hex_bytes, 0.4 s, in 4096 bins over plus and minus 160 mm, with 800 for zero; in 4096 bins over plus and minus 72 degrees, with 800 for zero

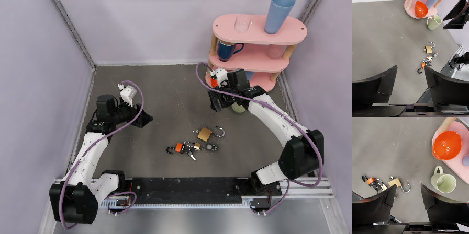R 166 772 508, -39 75 54, 83 3 56, 73. L -165 755 439, 67 44 60, 74 -36 -57, 79. Camera 949, -3 87 49, 100 4 0

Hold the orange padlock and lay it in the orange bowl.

8518FD8CE7CC74A65F4B16D691B8FE74B6F595531E
